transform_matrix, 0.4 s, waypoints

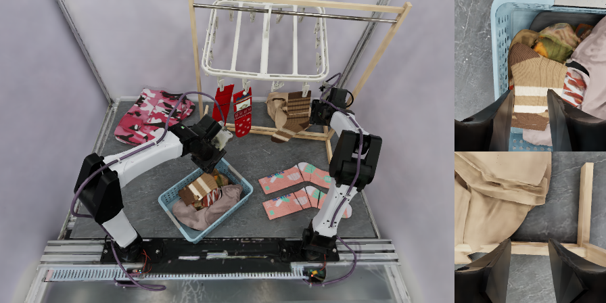R 522 -411 116, 75 -5 -66, -7 -100 -1, 39. L 265 50 139, 30 -30 -91, -71 -70 0, 34. Camera -193 1 891, 57 -2 -82, -1 -100 2
right matrix: 0.658 -0.071 0.750 0.522 -0.054 -0.997 -0.046 -0.411 0.751 -0.010 -0.660 0.116; gripper: 0.039
left matrix: 0.639 -0.709 0.297 0.265 -0.643 -0.705 -0.300 0.050 0.422 0.001 -0.906 0.139; gripper: 0.034

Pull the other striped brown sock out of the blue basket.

right matrix: 0.642 -0.070 0.763 0.525 -0.050 -0.998 -0.050 -0.412 0.765 -0.006 -0.644 0.120; gripper: 0.040
left matrix: 0.669 -0.712 0.214 0.249 -0.677 -0.702 -0.220 0.051 0.307 0.002 -0.952 0.124; gripper: 0.030
